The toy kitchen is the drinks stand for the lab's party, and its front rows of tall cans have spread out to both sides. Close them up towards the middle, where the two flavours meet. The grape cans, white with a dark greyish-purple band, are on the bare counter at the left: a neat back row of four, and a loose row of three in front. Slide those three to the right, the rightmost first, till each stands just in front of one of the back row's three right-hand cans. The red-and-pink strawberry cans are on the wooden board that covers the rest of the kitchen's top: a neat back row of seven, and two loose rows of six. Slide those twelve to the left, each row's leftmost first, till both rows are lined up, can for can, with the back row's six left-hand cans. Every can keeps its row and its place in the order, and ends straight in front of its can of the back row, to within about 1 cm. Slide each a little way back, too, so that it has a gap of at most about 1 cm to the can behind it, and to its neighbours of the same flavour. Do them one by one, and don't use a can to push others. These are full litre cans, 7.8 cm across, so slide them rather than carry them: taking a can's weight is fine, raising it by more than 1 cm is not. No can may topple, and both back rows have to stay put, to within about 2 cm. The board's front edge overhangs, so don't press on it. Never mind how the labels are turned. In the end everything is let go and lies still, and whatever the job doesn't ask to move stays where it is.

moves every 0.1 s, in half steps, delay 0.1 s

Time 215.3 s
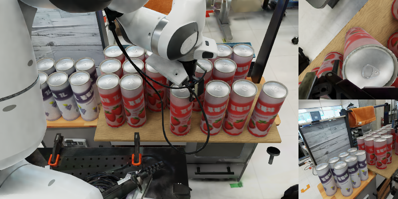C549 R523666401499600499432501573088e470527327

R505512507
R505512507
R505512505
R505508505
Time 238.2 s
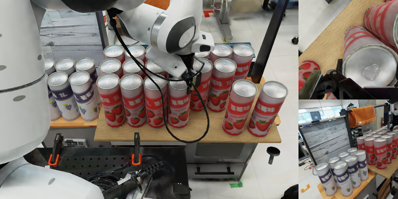C549 R522668411500600500429500571079e470531333

R493502505
R495504505
R495502505
R495502507
R495500507
R495500507
R497500506
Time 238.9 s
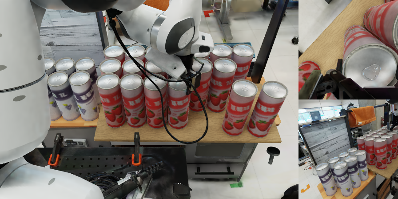C549 R522668410500600500430500571079e470531333

R499500504
hold
hold
hold
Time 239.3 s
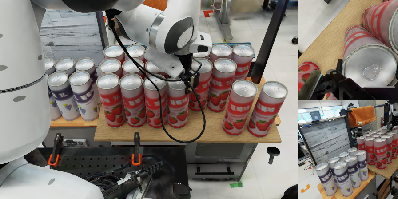C549 R521668411500600500431500572079e470531333

hold
hold
R502500500498500500514
R502498500498500500510
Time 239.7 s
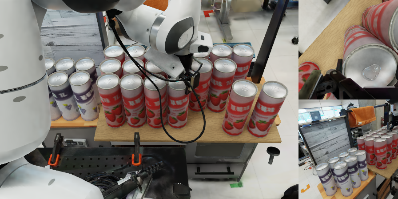C549 R521668411500600500431500572079e470530333

R502496502498500502510
R499500496
R494506485494500503500
R492508481494500503500
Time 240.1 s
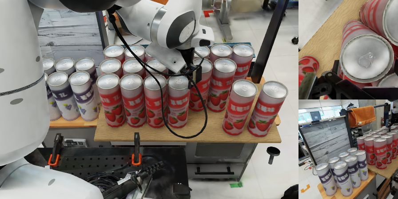C549 R522664413501600502431499572089e470529331

R490498481494500503500
R490488481492500503500
R491482479492500503500
R493478479492500503500
